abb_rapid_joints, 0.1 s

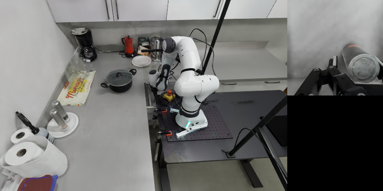R joints -83 58 6 -117 -63 166 -15, 147 -438 -138, -14 1 -99, 1 100 0, 58. Camera 347 608 983, -5 -70 -72, -100 7 0
MoveAbsJ [-82.9,58.1,6.0,-116.6,-63.0,166.4,-15.0], vmax, fine, tool0;
g_MoveTo 57.9;

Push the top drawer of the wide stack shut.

MoveAbsJ [-84.3,53.7,7.5,-120.3,-61.8,165.1,-16.3], vmax, fine, tool0;
g_MoveTo 58.4;
